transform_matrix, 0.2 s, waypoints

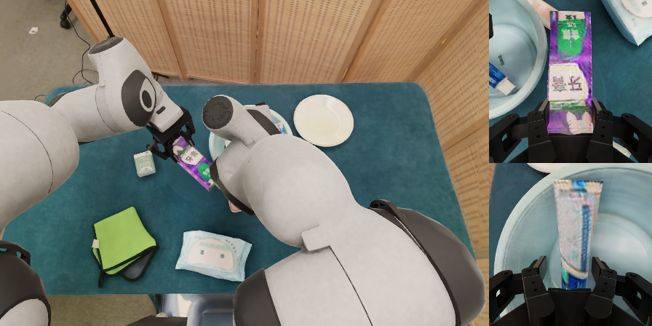R 634 -28 78, 34 -21 -91, -93 -23 -29, 56. L 535 160 153, -21 -26 -94, -78 62 0, 45. Camera 226 -29 856, 37 2 -93, 5 -100 0
right matrix: 0.149 -0.928 0.342 0.634 -0.949 -0.231 -0.214 -0.028 0.278 -0.293 -0.915 0.078; gripper: 0.056
left matrix: -0.586 -0.782 -0.213 0.535 -0.736 0.623 -0.264 0.160 0.339 0.002 -0.941 0.153; gripper: 0.045

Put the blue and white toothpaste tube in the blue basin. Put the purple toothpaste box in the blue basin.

right matrix: 0.168 -0.940 0.298 0.631 -0.967 -0.215 -0.135 -0.029 0.191 -0.265 -0.945 0.113
left matrix: -0.587 -0.781 -0.213 0.535 -0.735 0.624 -0.265 0.160 0.340 0.001 -0.940 0.153; gripper: 0.006
